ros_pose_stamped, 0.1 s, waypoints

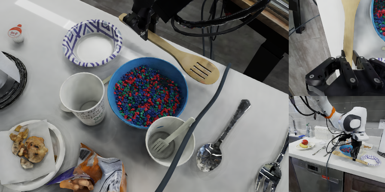R 565 -196 64, 1 -1 -100, 100 8 1, 24. Camera 853 121 559, -30 -34 -89, -75 66 -1
pose: {position: {x: 0.5649, y: -0.1962, z: 0.0642}, orientation: {x: 0.680, y: 0.733, z: 0.001, w: 0.006}}
gripper: {position: 0.0240}

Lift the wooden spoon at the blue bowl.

pose: {position: {x: 0.5631, y: -0.1965, z: 0.0556}, orientation: {x: 0.680, y: 0.733, z: 0.001, w: 0.006}}
gripper: {position: 0.0004}
